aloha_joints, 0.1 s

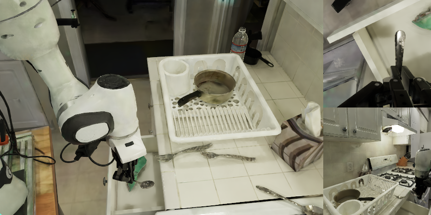R joints 11 5 -21 -162 -18 169 47, 356 -63 21, 0 -8 -100, 62 78 -7, 6. Camera 298 -494 706, 25 69 -68, 94 -34 0
[0.185, 0.088, -0.373, -2.833, -0.321, 2.942, 0.821, 0.07]

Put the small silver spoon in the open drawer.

[0.189, 0.310, -0.321, -2.797, -0.290, 3.143, 0.928, 0.00]
